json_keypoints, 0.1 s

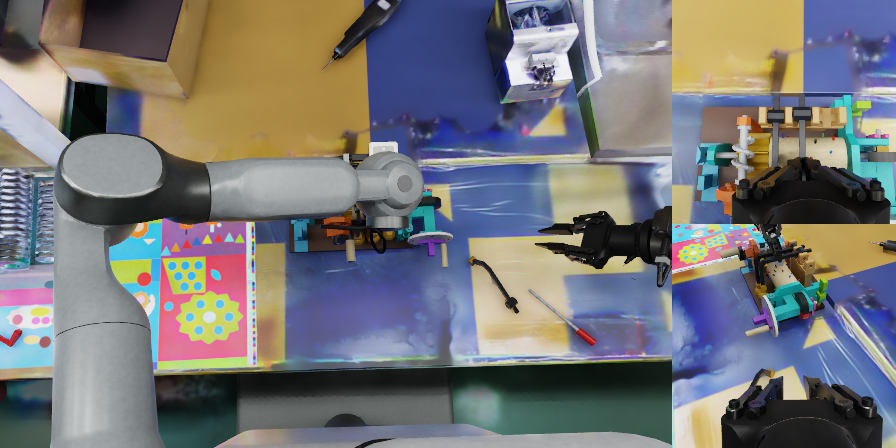R 369 -345 150, 23 63 -74, 94 -35 -1, 25. L 456 -57 116, 27 0 -96, 2 -100 0, 7. Camera 136 23 1135, 26 -1 -96, -3 -100 0
{"right": {"points": [341.3, -420.3, 239.4, 347.9, -337.2, 150.3, 389.8, -352.9, 150.0]}, "left": {"points": [423.8, -57.7, 231.5, 456.4, -70.8, 115.9, 455.9, -44.1, 115.9]}}

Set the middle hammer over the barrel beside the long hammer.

{"right": {"points": [341.6, -420.3, 239.5, 347.7, -337.0, 150.4, 390.3, -353.0, 150.0]}, "left": {"points": [423.0, -57.9, 225.6, 455.4, -67.5, 110.0, 455.1, -47.5, 110.0]}}
